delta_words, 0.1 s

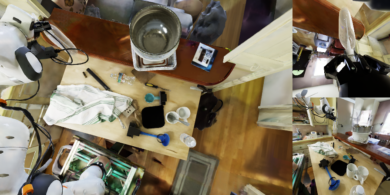R -466 552 396, -12 69 71, -99 0 -17, 31. Camera 989, 0 99 12, 100 0 0

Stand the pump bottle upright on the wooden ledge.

R left 39 down 2 away 103 tipaway 2 ccw 1 tipleft 1 close 31
